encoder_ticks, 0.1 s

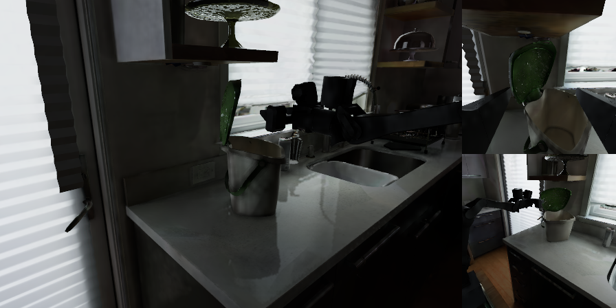R joints 6 110 92 21 7 0, 600 47 358, 100 0 5, 0 -100 0, 85. Camera 56 608 461, 77 -58 -28, -60 -80 0
2121,3302,3094,2288,2122,2043,85

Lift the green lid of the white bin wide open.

done
